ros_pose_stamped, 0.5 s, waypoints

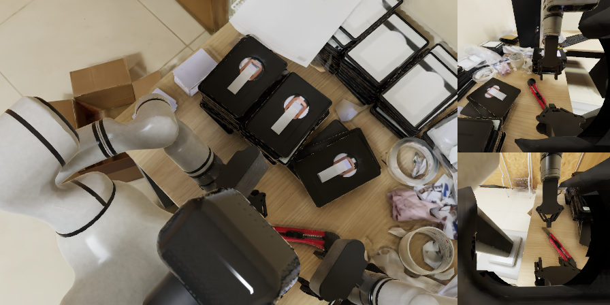R 208 -87 60, -9 45 -89, 98 19 0, 52. L 195 33 62, 12 -66 -74, -98 -18 0, 0. Camera 40 -37 1011, 21 22 -95, 73 -69 0
right_pose: {position: {x: 0.2082, y: -0.0870, z: 0.0599}, orientation: {x: -0.620, y: -0.748, z: -0.150, w: 0.183}}
right_gripper: {position: 0.0518}
left_pose: {position: {x: 0.1953, y: 0.0326, z: 0.0615}, orientation: {x: 0.717, y: -0.597, z: 0.278, w: 0.230}}
left_gripper: {position: 0.0000}

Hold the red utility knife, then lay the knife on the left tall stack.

right_pose: {position: {x: 0.2469, y: -0.0748, z: 0.0578}, orientation: {x: -0.509, y: -0.828, z: -0.123, w: 0.200}}
right_gripper: {position: 0.0517}
left_pose: {position: {x: 0.2046, y: 0.0225, z: 0.0577}, orientation: {x: 0.792, y: -0.487, z: 0.314, w: 0.193}}
